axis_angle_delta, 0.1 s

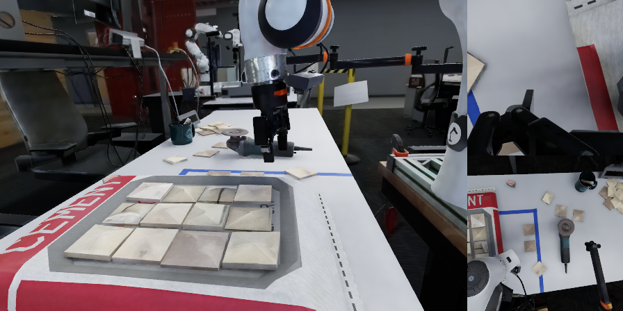R 347 -102 111, -11 2 -99, 29 96 -1, 88. Camera 307 488 310, 22 -92 -31, -97 -22 -6

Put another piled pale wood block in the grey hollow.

position: -3.4 -8.4 -0.8; rotation: -0.09 -0.19 -0.98 19.5
